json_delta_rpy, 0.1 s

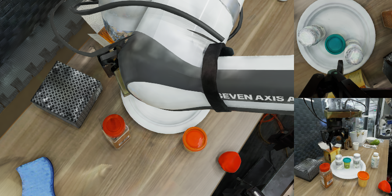R 560 179 145, -2 -3 -100, 35 93 -3, 65. Camera 361 354 736, 23 -23 -95, -69 -72 0

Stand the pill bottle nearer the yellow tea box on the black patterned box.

{"arm": {"position": {"x": -0.1, "y": -2.6, "z": -3.9}, "grip": 0.79}}
